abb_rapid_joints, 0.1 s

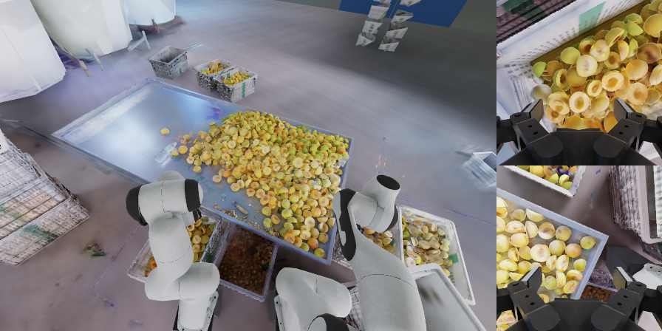R joints -12 -44 -20 -151 -14 108 22, 268 -424 717, 0 1 -100, -100 -2 0, 85. L joints 9 19 8 -155 -14 173 116, 365 365 382, -1 1 -100, -75 66 1, 85. Camera -123 6 1545, 64 3 -76, 7 -100 2
T_ROB_R: MoveAbsJ [-12.2,-43.6,-20.4,-150.9,-14.4,108.2,21.5], vmax, fine, tool0;
T_ROB_R: g_MoveTo 85.0;
T_ROB_L: MoveAbsJ [8.7,18.7,7.8,-155.1,-13.7,173.1,116.0], vmax, fine, tool0;
T_ROB_L: g_MoveTo 84.9;

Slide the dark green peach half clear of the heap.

T_ROB_L: MoveAbsJ [-3.1,-3.9,17.8,-162.2,0.9,157.1,92.7], vmax, fine, tool0;
T_ROB_L: g_MoveTo 85.0;
